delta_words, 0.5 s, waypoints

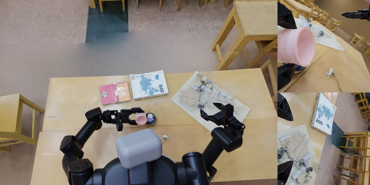R 417 1141 387, -35 59 73, 90 -1 43, 92. L 14 1274 356, 94 33 7, -22 76 -61, 75. Camera 1383, -1 92 39, 100 1 0

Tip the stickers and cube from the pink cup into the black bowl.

L left 35 down 13 near 42 tipnear 21 ccw 4 tipright 4 close 12
